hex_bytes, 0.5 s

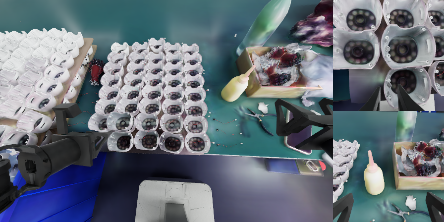R 291 234 115, 3 35 94, 100 -2 -3, 89. L -201 345 67, 20 85 48, 98 -18 -9, 21. Camera 424, -2 92 40, 100 2 0

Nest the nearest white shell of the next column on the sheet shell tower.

80080080080080080002A7C87E383C81C81A819C22
